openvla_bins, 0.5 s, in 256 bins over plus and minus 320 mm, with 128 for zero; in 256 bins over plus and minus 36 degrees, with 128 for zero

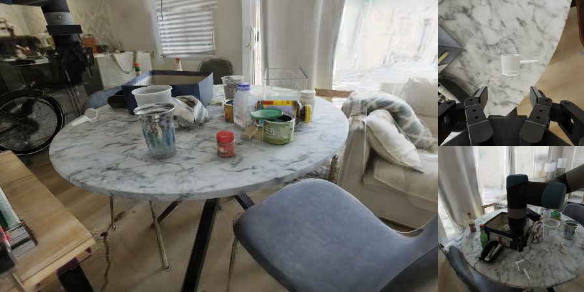R -513 -259 786, 7 89 45, -80 32 -51, 58. Camera 264, -6 -89 -45

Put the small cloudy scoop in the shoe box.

131 172 148 129 129 130 174
